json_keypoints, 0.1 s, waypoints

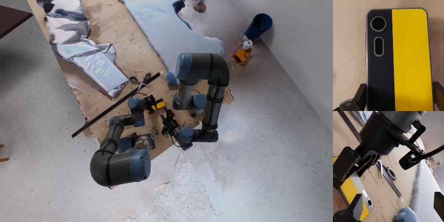R 84 -39 175, 94 6 -32, 31 -49 81, 87. L 182 8 26, -8 -32 -94, -99 10 5, 79. Camera -56 13 1163, 13 -8 -99, -50 -87 0
{"right": {"points": [-29.0, -46.5, 213.7, 67.5, -12.7, 131.0, 101.1, -65.2, 218.6]}, "left": {"points": [191.5, 46.7, 139.8, 133.3, 13.2, 28.8, 231.3, 3.3, 24.2]}}

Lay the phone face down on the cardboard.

{"right": {"points": [-29.3, -46.9, 212.2, 67.8, -13.2, 130.1, 100.7, -65.7, 218.0]}, "left": {"points": [186.4, 48.1, 134.7, 152.0, 11.6, 21.8, 210.3, 4.7, 21.5]}}
